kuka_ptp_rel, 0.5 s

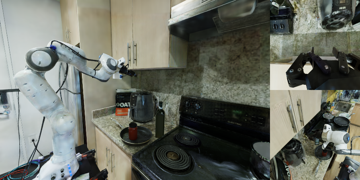R joints 6 -26 1 -131 -41 167 44, 599 89 518, 90 -5 -44, 6 100 1, 66. Camera -36 -738 541, 61 78 -15, 79 -62 -1

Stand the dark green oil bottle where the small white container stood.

PTP_REL {A1 -1.54, A2 1.11, A3 -3.13, A4 -2.22, A5 0.18, A6 0.77, A7 -1.22}
GRIP(66.2)
